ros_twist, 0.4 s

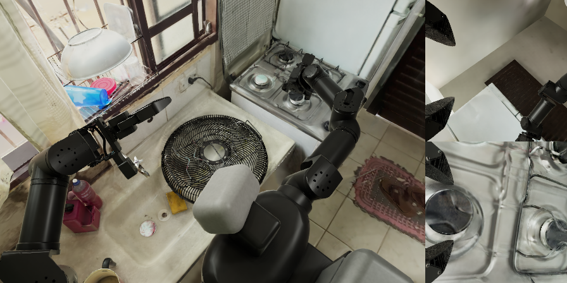R 313 -832 222, 8 -46 -88, -98 -17 0, 86. L 379 -102 727, -37 -90 24, 60 -42 -68, 80. Camera -43 214 1265, 38 -43 -82, -75 -66 0

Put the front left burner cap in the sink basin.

right_twist: {linear: {x: 0.001, y: 0.000, z: 0.002}, angular: {x: 0.00, y: 0.01, z: 0.00}}
right_gripper: {position: 0.065}
left_twist: {linear: {x: 0.000, y: 0.000, z: 0.000}, angular: {x: 0.00, y: 0.00, z: 0.00}}
left_gripper: {position: 0.080}
